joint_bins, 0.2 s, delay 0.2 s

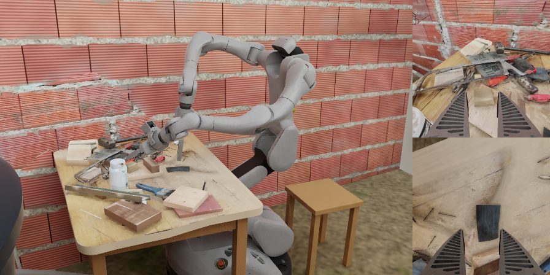R joints 25 -20 -127 -97 7 2 59, 509 -43 73, 13 -5 -99, 30 96 -1, 77. L joints 33 24 43 -63 -20 30 -48, 726 -10 110, 40 -71 -58, -87 -48 -1, 64. Camera 985 1693 816, -31 -89 -34, -94 33 0

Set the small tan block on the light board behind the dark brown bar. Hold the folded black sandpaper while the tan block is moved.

132 124 128 123 129 129 130 167 128 131 126 122 127 133 127 140
